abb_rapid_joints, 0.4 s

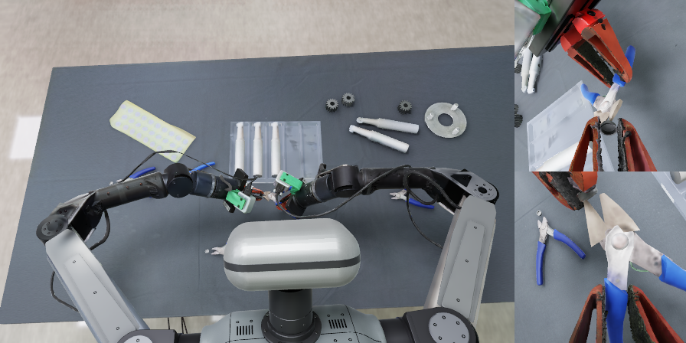R joints 22 143 -56 -23 -50 32, 365 -32 130, 7 63 -77, 84 -46 -30, 14. L joints -22 138 -65 -7 33 78, 387 35 167, -2 -82 -57, -69 43 -58, 10. Camera 28 43 1165, 39 -1 -92, -7 -100 -2
T_ROB_R: MoveAbsJ [21.9,142.6,-56.3,-23.2,-49.7,31.9], vmax, fine, tool0;
T_ROB_R: g_MoveTo 14.5;
T_ROB_L: MoveAbsJ [-22.3,137.8,-65.3,-7.3,33.2,78.2], vmax, fine, tool0;
T_ROB_L: g_MoveTo 10.4;

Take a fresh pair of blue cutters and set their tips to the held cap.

T_ROB_R: MoveAbsJ [21.6,147.9,-57.9,-25.4,-60.5,34.6], vmax, fine, tool0;
T_ROB_R: g_MoveTo 0.0;
T_ROB_L: MoveAbsJ [-23.7,126.3,-57.9,-6.5,40.1,79.2], vmax, fine, tool0;
T_ROB_L: g_MoveTo 0.0;
